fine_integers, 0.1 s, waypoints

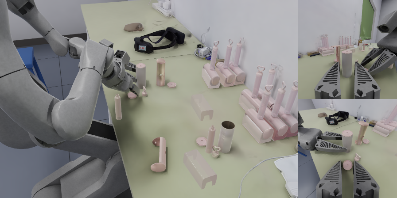R 405 132 25, 46 48 -75, 72 -69 0, 47. L 454 204 51, 66 -73 -16, -74 -67 0, 61. Camera 161 -839 677, 26 78 -57, 95 -31 0
40511,13206,2490,-24806,-10674,-9504,4692,45374,20412,5122,18786,-8330,16046,6143

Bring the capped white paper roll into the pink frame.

40488,13162,2146,-24662,-10755,-9492,4936,45696,20054,5057,18798,-8369,16077,6218
